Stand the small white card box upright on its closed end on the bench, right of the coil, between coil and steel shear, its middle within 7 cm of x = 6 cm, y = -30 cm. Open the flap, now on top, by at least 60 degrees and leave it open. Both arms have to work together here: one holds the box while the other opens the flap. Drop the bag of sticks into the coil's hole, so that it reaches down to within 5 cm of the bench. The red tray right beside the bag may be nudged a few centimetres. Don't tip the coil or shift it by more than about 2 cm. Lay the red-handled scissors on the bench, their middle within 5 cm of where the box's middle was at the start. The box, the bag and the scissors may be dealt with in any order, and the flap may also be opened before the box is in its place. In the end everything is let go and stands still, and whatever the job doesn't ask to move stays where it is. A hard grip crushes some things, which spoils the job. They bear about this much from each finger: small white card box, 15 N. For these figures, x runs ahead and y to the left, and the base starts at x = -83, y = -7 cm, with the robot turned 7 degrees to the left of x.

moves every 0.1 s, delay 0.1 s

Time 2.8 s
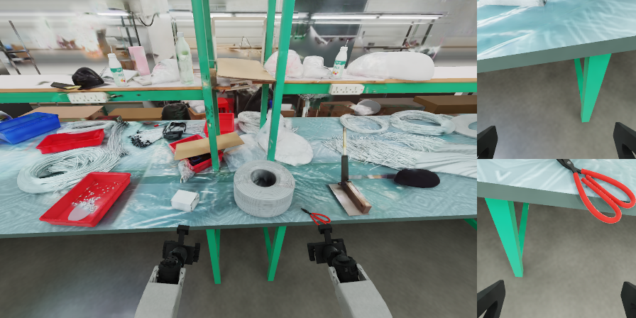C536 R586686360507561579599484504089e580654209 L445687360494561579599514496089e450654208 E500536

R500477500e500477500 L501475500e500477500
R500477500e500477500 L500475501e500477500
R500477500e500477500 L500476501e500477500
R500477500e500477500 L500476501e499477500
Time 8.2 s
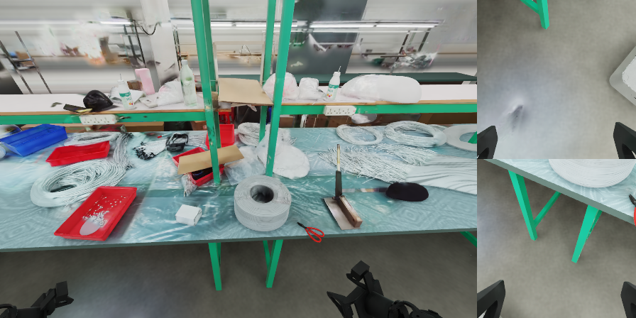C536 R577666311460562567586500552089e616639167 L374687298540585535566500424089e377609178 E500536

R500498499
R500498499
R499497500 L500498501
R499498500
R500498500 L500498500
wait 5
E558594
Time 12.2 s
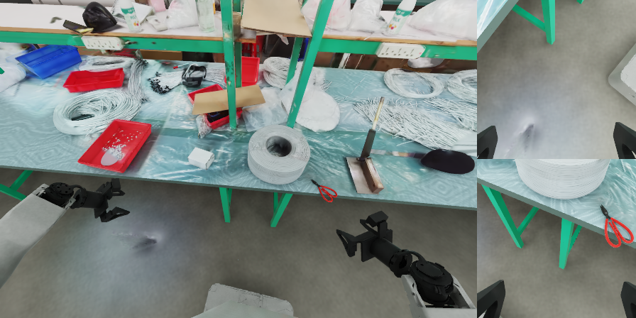C555 R591659297474562574594500533089e600632149 L390680326546585525548500412089e368603208 E512554

B520495495
B519495495
B519495495
B519496495
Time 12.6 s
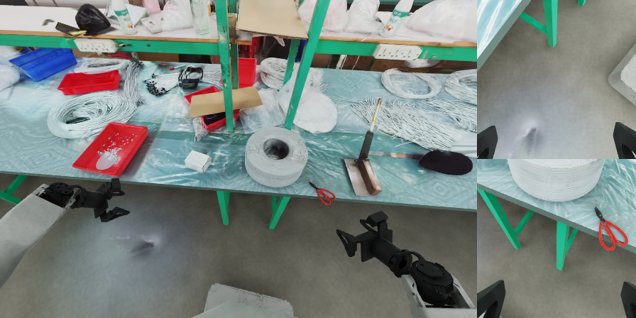C554 R590654293474562574594500533089e599627145 L389676322546585525548500412089e367598204 E512554

B519496495
B520496495
B520496495
B520495495
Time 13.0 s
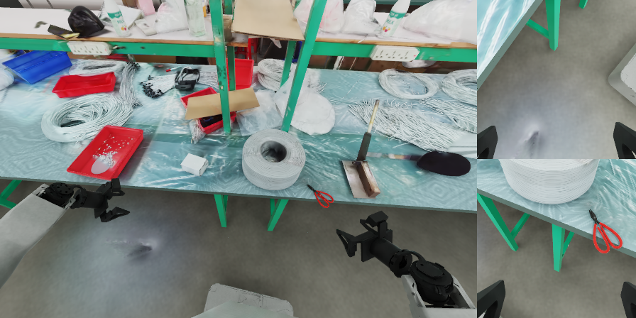C554 R592658298475562574595500532089e600631149 L391679328546585525548500412089e369602210 E512554

B520495495
B519495495
B519496495
B519496495
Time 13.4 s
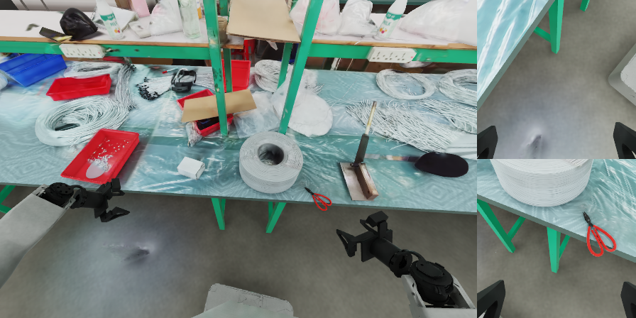C554 R590660298474562574594500533089e599633149 L389681327546585525548500412089e367604209 E512554

B519496495
B520496495
B520496495
B520496495
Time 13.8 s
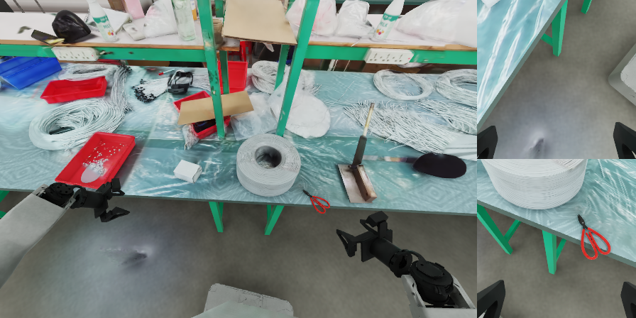C555 R591658299474562574594500534089e601632150 L390680326546585526549500413089e368602208 E512554

B520496495
B519495495
B519495495
B519495495
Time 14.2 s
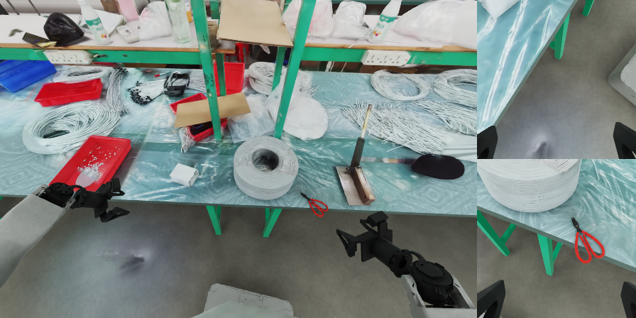C554 R592658297474562574594500533089e601631148 L391680325546585525548500412089e369602207 E512554

B520496495
B520496495
B520496495
B520496495
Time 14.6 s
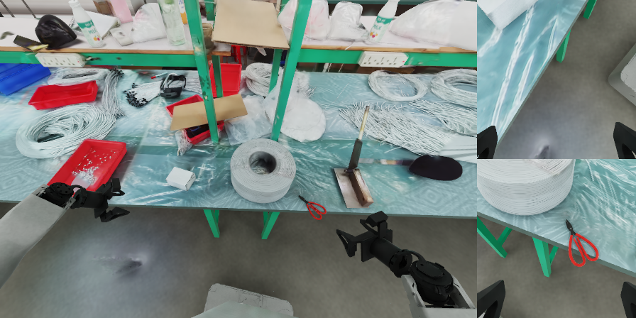C554 R587657299474562574594500533089e597630150 L386679327546585525548500413089e365601209 E512554

B519496495
B519496495
B519496494
B520495495
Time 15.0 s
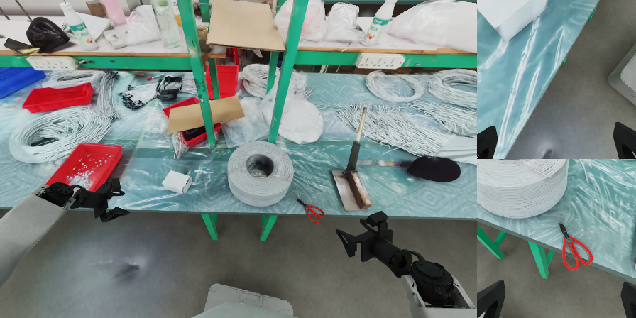C553 R588657299474562574594500533089e598630151 L387679327546585525549500413089e366601210 E512554

B520495495
B520495495
B520496495
B519496495
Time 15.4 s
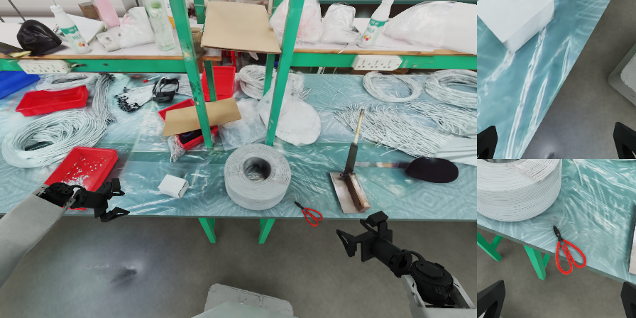C554 R593661299474562574594500533089e602634150 L392683327546585525549500413089e370605209 E512554

B519496495
B519496495
B520496495
B520496495
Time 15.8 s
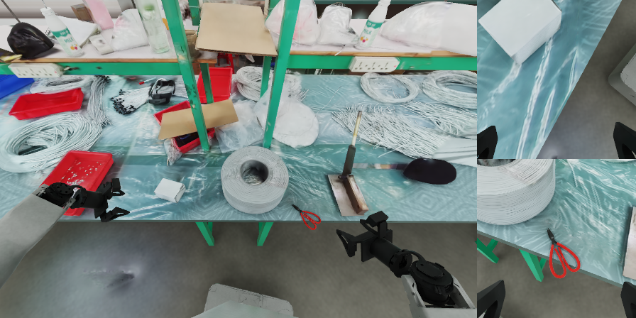C554 R588661297474562574594500534089e598634148 L387683324546585526549500413089e366605206 E512554

B520496495
B520495495
B520495495
B519495495
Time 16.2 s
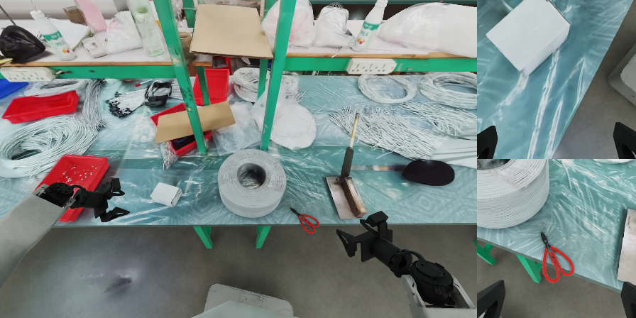C554 R591659299474562574594500533089e600633150 L390681327546585525548500412089e368603210 E512554

B519496495
B519496495
B520496495
B520496495
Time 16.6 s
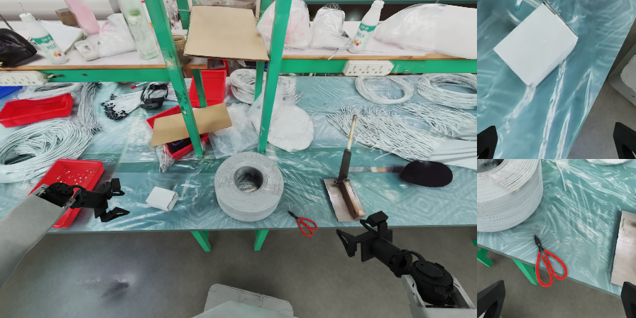C554 R589656302475562574595500532089e597629153 L388677332546585525548500412089e365600214 E512554

B520496495
B520496495
B519496495
B519496495
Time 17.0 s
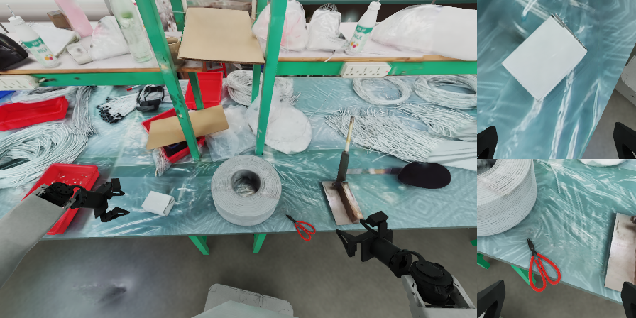C554 R590658297474562574595500533089e598631148 L389680327546585525548500412089e367602209 E512554

B519496495
B520495494
B515496496
B510497498
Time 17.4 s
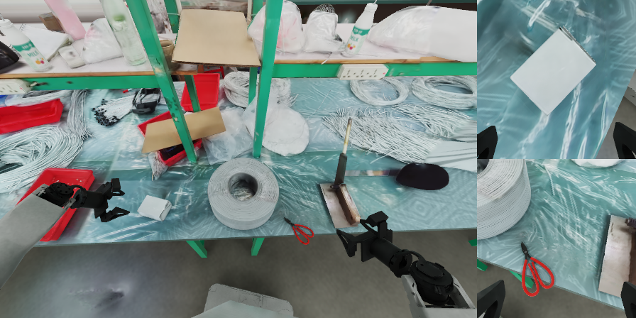C554 R590659296474562574594500533089e599632147 L389681324546585525548500412089e367603206 E512554

B506498499
hold
hold
hold
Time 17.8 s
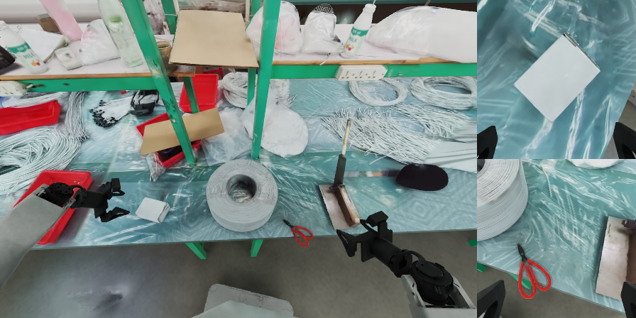C553 R590656299475562574595500532089e598629150 L389678330546585525547500412089e366600213 E512554

hold
L501500500500502502500
L503501501499505505500
L506504503497511510500
L508503507496515513500
L508501512496517515500e487480538
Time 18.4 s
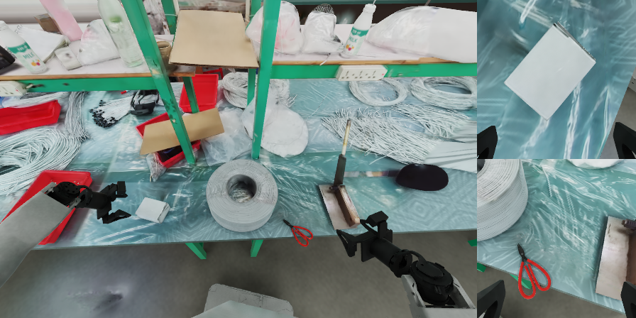C553 R590656299475562574595500532089e598629150 L391682328541590517539500408089e364597217 E512554

L508500514496518517500e489479542
L508500515496518517500
L508499513496516514500
L503495514498511511500
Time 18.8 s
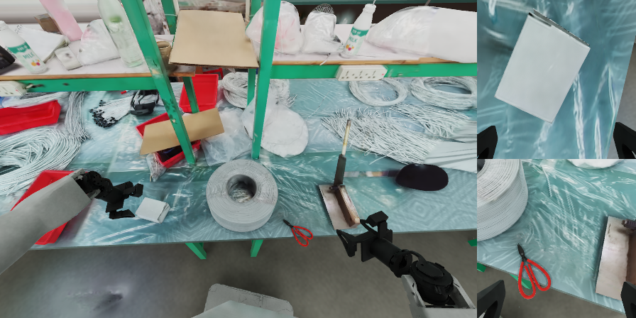C553 R590656299475562574595500532089e598629150 L395686330523597502515499401089e360591231 E512554

L503494514499510510500
L503496510499509508500
L506499508498509508500
L505497510499508508500
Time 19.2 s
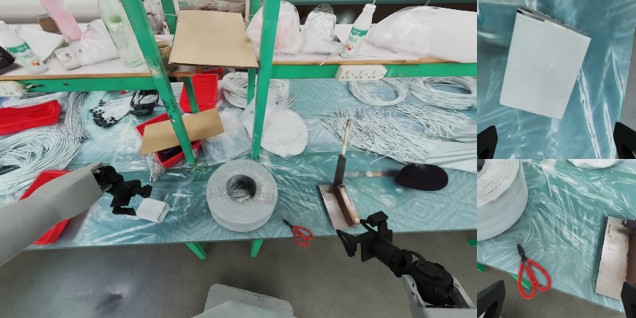C553 R590656299475562574595500532089e598629150 L396687332510599496501496400089e360589240 E512554

L506498511499509509500
L506498510499508508500
L507498512499510508500
L507499509498508507500
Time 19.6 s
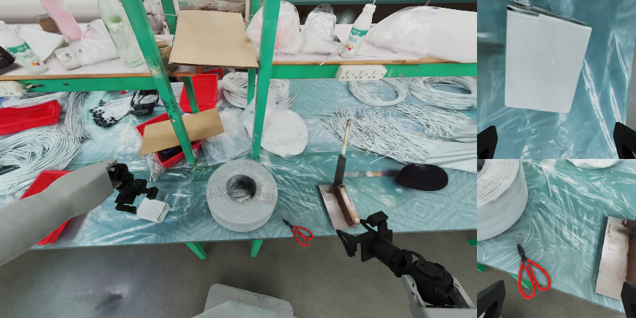C553 R590656299475562574595500532089e598629150 L397688334496600492489492401089e363591245 E512554

L509502509497510509500
L510504510497513511500
L509512511498511509500
L510519509499506504500
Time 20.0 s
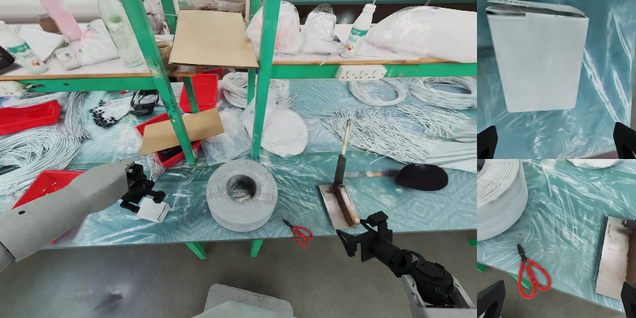C553 R590656299475562574595500532089e598629150 L398691335479597489475484404089e367597250 E512554

L505522506
L502523502
L503513500
L502504499
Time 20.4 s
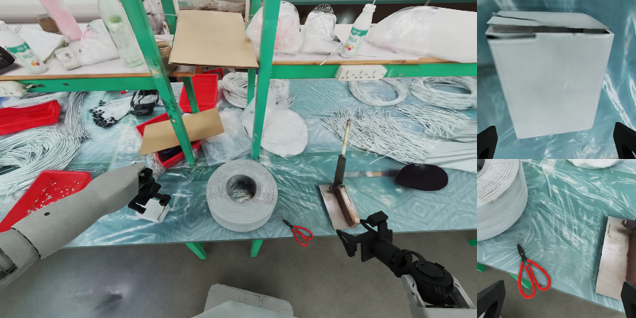C553 R590656299475562574595500532089e598629150 L400700336476597489473482405089e372603252 E512554

L502498501
L500497502
L500497502
L500497502
L500497501
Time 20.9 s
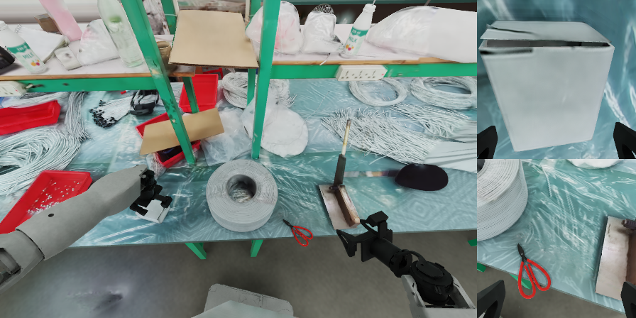C553 R590656299475562574595500532089e598629150 L401701336477597488473482406089e373605252 E512554

L500498501
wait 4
L498499502
L496498504500499500500
L496501504
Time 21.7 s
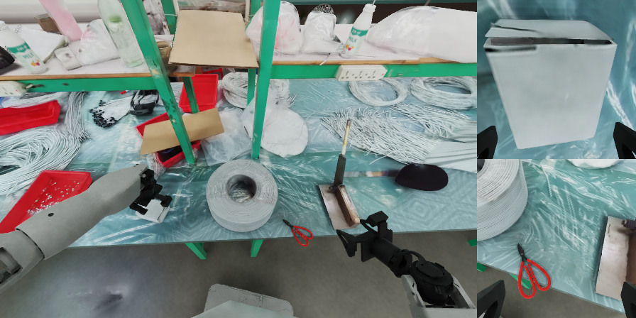C553 R590656299475562574595500532089e598629150 L400701337477597489472482406089e373605252 E512554

L498503502
L500507500
L502510499
L502509497
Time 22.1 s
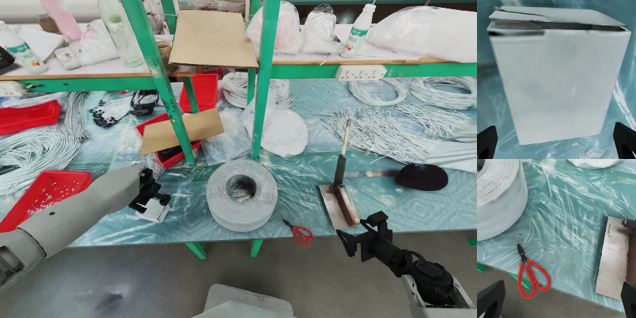C553 R590656299475562574595500532089e598629150 L399702338477597489473483405089e373605253 E512554

L501508494
L499504493
L498502492
L498502490
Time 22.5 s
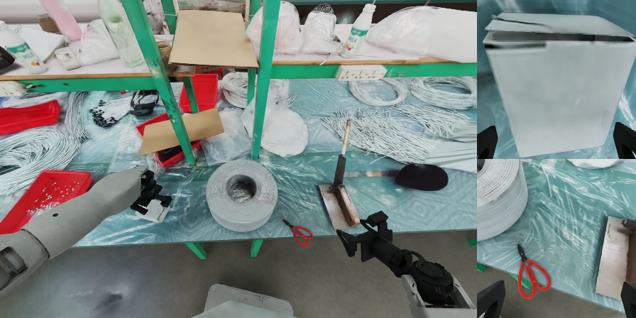C553 R590656299475562574595500532089e598629150 L399704337477597489473483405089e374606252 E512554

L499501491
L498500494
L497501496
L498504497
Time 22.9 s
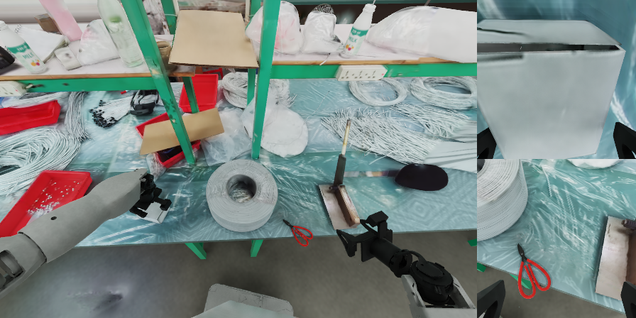C553 R590656299475562574595500532089e598629150 L399705335477597489472483406089e373606251 E512554

L499506497
L500508497
L501508498
L502506497
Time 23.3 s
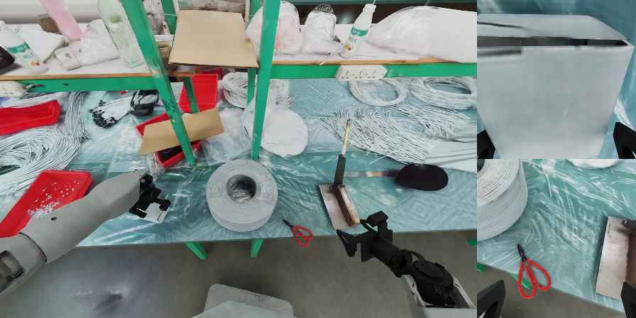C553 R590656299475562574595500532089e598629150 L398707335477597489473483405089e373606251 E512554

L502503497
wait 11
L500500500
L499501500
L499503500501500499500
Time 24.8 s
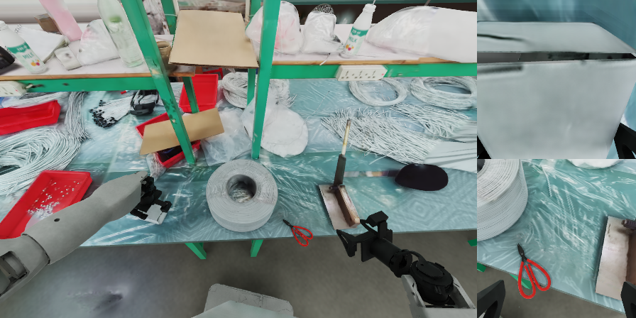C553 R590656299475562574595500532089e598629150 L398709334477597489473483405089e374607250 E512554

L500505500502500499500
L501505499504500499500
L501506497506500498500
L499506497507500498500
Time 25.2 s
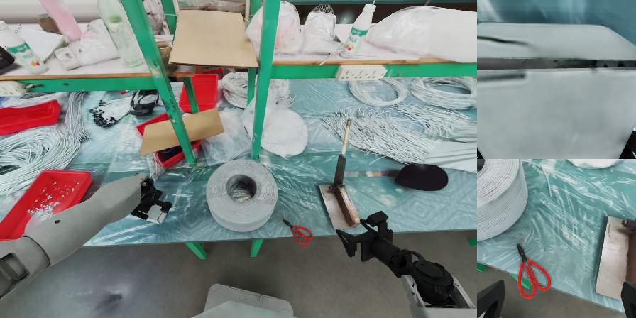C553 R590656299475562574595500532089e598629150 L398711335479598494473488405089e374608249 E512554

L499505497507500498500
L499504497506499499500
L498502499506499499500
L499500499503500499495
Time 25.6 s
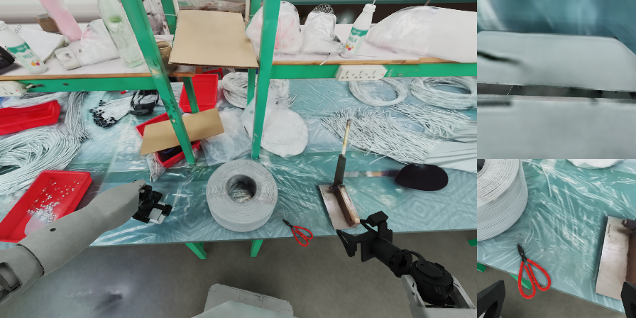C553 R590656299475562574595500532089e598629150 L399714335481598504473499404089e373608245 E512554

L499498498500500500495
L499497499500500500495
L500497500500500500495
L499497500500500500495
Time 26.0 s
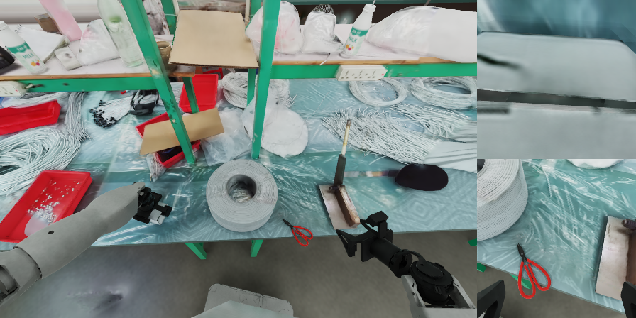C553 R590656299475562574595500532089e598629150 L399715335482598506473501404083e373608244 E512554

L499497501500500500496
L499498500500500500508
L500498501
hold
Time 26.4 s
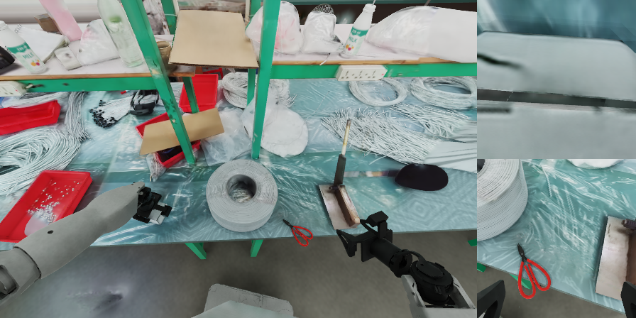C553 R590656299475562574595500532089e598629150 L399714335482598506473501404083e372607244 E512554

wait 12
L500485499
L500472499
L498451501
L496439502
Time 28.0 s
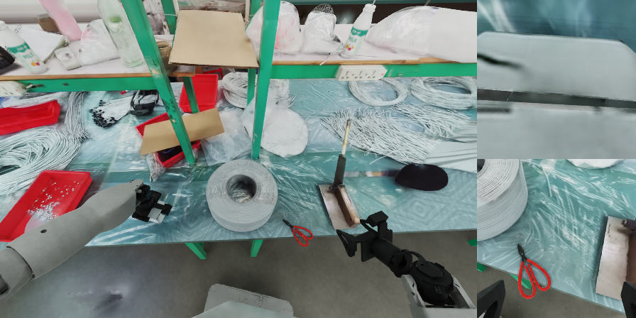C553 R590656299475562574595500532089e598629150 L400708335483598505473501404083e370603244 E512554

L509436503501504498500
L521442502500508495500
L541457501499512491500
Re506495499 L555468503499515487500
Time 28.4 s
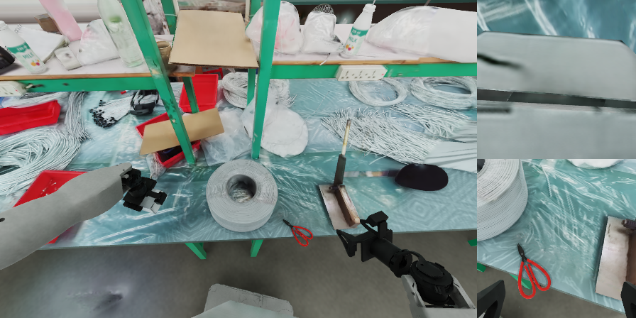C553 R590656299475562574595500532089e598629150 L405684337488599508468503405083e362590246 E512554

Re507495499 L564474504499517485500
L565473507499517484500
L565470511500516484500
L566470511500516484500
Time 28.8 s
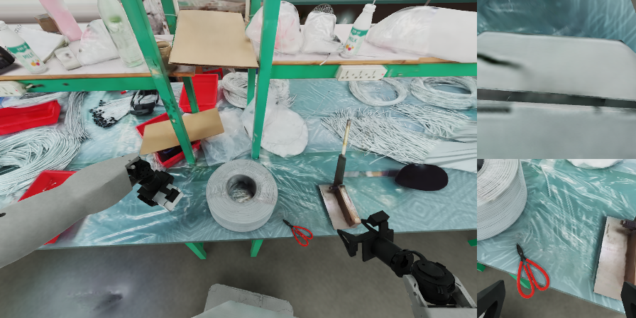C553 R591656299475562574595500532089e600629150 L429674338510599505448509415083e364593249 E512554

R491494504502497500500 L567471510501516484500
R483488508504495500500 L567471509501516483500
R470477516506491499500 L566471509500516484500
R462467524509488498500e521502525 L566470510500516484500
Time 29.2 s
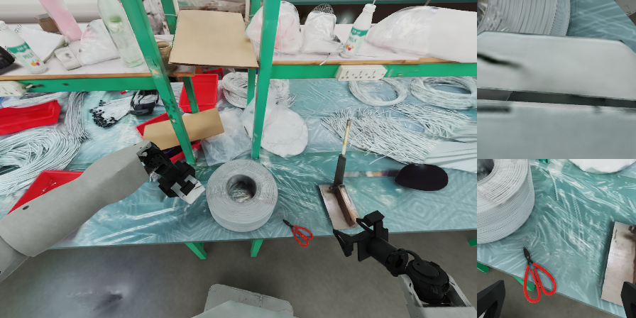C553 R585655300471560574593500536089e601629152 L454664340532595499434521428083e372602254 E512554

R456460529511485497500e525504534 L568472511501514485500
R456459529512485496500 L568476510501512488500
R456458530512485496500 L570482506500509491500
R453458530511485497500 L573484505500506493500e542522530
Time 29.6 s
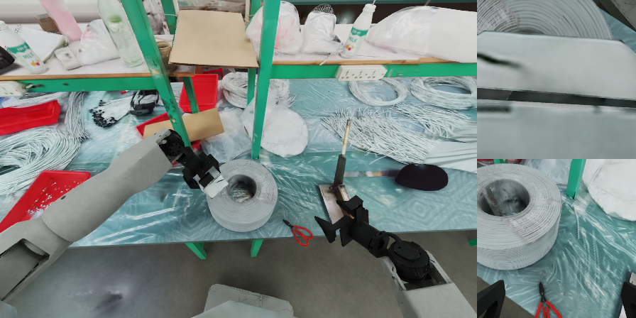C553 R567643310458552575584492553089e607631164 L479656342546588491426533441083e385613263 E512554

R455458531512485497500 L572489504501503496500e544519529
R453457532513484497500 L570491505
R455469534510487497500e504509558 L566492505
R459481538508490497500e496510558 L565493503
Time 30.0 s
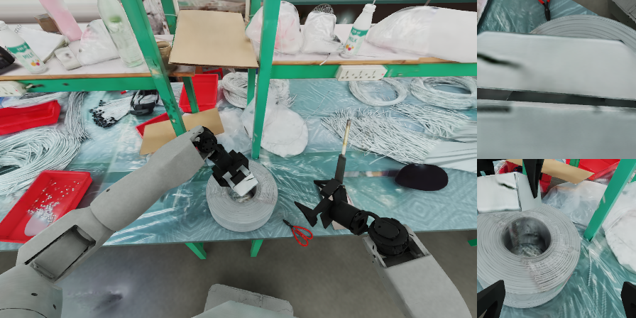C553 R549630319445544571572482567089e611635180 L506654342550586489425536444083e401622273 E512554

R466498540505495498500e488512550 L548495501
R470508539504498500500e481512542 L533495501e520500515
R477510525 L515496501e505494511
R483510510 L501496506
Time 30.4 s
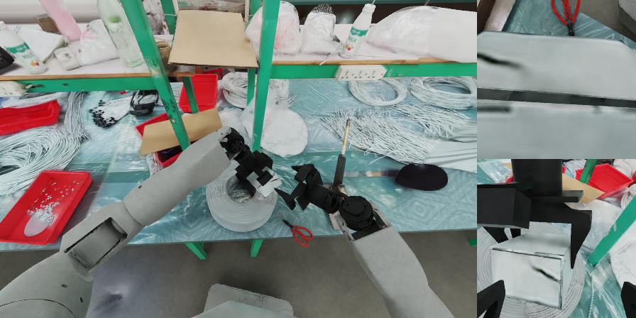C553 R535632331440541569567477571089e607639196 L524653341550585488425536445083e414626278 E512554

R484508498 L497496505
R484506493 L498499502
R491503495
R497501498
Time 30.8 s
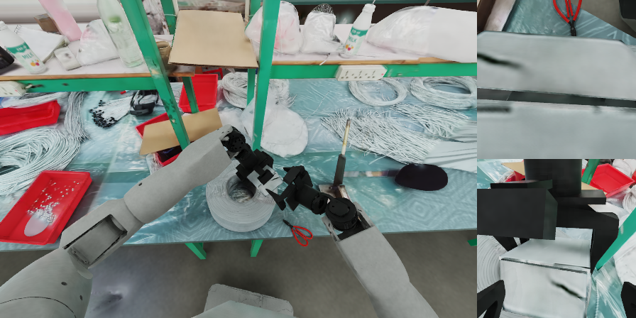C553 R530635331441541570567476570089e603641197 L523653342550586489425536445083e414625280 E512554

R501498501
R501497502
R501497501
R501498501
R501498501
R500498501 L500498500
L500498501
hold
L500498500
R500498500 L500498500
L500498500
L500498500
L500498500
R495500497498499500500
R490502494497498499500
R489503494
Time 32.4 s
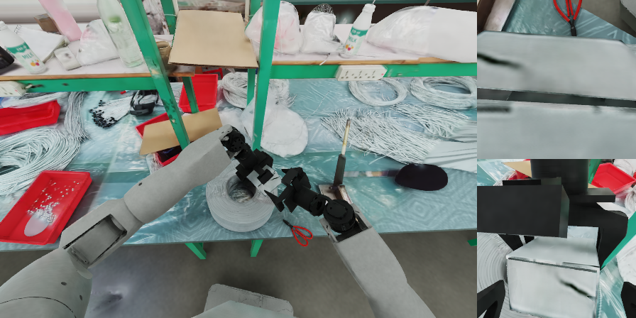C553 R529636331441541569567477571089e603641196 L523653342550586489425536444083e414625280 E512554

R489502493
R492502494
R492502493
R493503492
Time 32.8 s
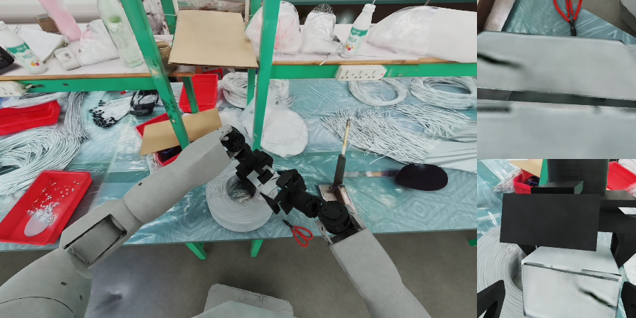C553 R525637329441542569566477571089e602642196 L523653342550586489425536444083e414625280 E512554

R493502491
R494500490 L501498500
R495499489 L501498500
R496499489498498501500 L500498501
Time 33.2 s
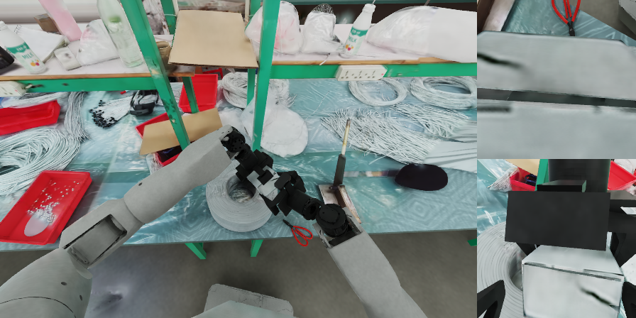C553 R525637328443542570567475570089e601642195 L523653341550586488425536445083e414625280 E512554

R496498488498498501500 L500498501
R497498486498498501500 L500498502
R499498485498498501500
R502500483498498501500 L501498500
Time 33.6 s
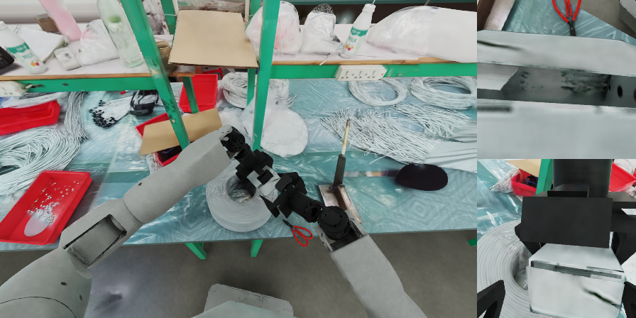C553 R525636326442542570567475570090e602642193 L523653342550586488425536445083e414625280 E512554

R505500481498498501500 L501498500
R507503480497498501500 L500498500
R508505480498498500500 L500498500
R508508482
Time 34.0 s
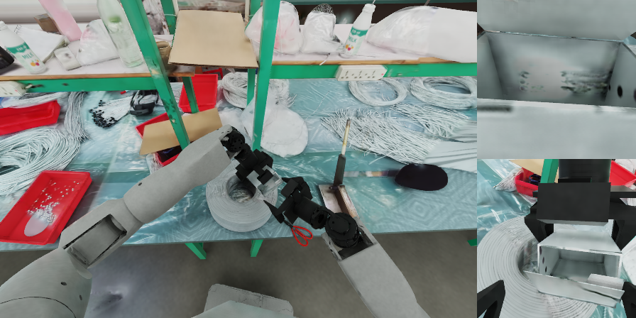C553 R528635321442542570567476570090e605640188 L523653342550586488425536444083e414625280 E512554

R509509483
R509510486
R510511488
R512505495
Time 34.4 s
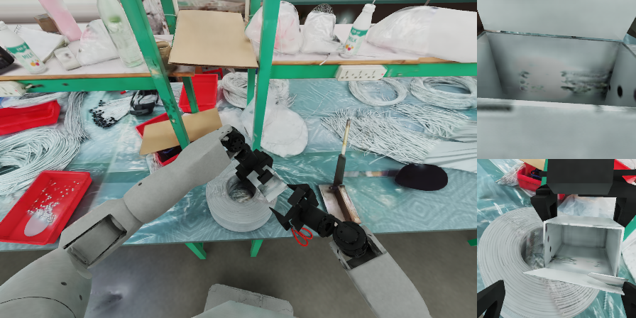C553 R533638317442542569566476571090e608637182 L523653342550586489425536444083e414625280 E512554

R513498501
R515490501
R518486499
R518485492
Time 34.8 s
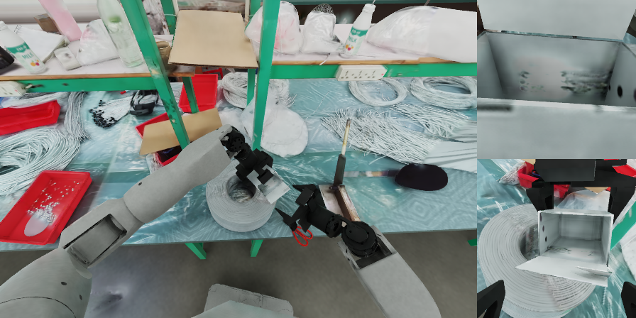C553 R538637317441542568566477571090e611635181 L523653342550586489425536444083e414625280 E512554

R516483485
R508492486
R502500492
R498502496
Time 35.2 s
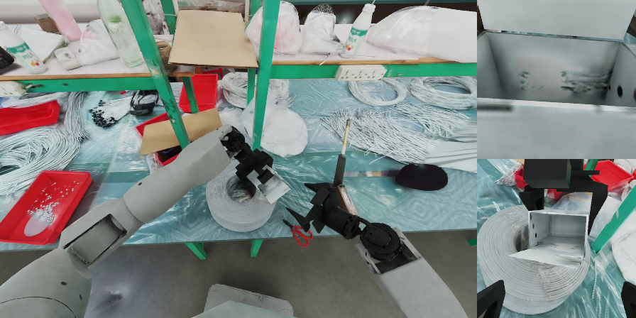C553 R543631314441542569566475571090e616632178 L523653342550586489425536444083e414625280 E512554

R498501497
R499501497
R499501498
R499500498
hold
